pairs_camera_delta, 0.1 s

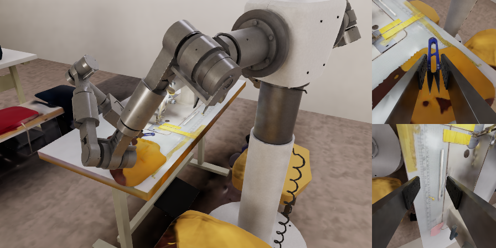R 67 -75 1305, -32 74 60, -83 -52 19, 46. L -183 34 1077, 61 61 51, 29 42 -86, 22. Camera 655, 1 -87 -49

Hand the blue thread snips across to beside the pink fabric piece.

R: grip=+1 | L: position x=+28 y=-20 z=+11 rotation rx=-3.3 ry=+1.3 rz=+4.7 grip=-22
